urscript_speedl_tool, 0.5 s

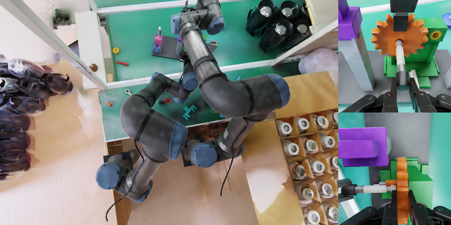R 217 842 592, 0 100 0, 15 0 99, 15. L 204 883 498, 13 58 80, 99 -2 -15, 19. Camera 994, 8 99 15, 100 -8 0

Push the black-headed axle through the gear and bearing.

speedl(in_tool([0.000, 0.000, 0.000, 0.00, 0.00, 0.00]), a=5) # right
rq_move(254) # right
speedl(in_tool([0.007, -0.001, 0.009, 0.00, 0.00, 0.00]), a=5) # left
rq_move(255) # left
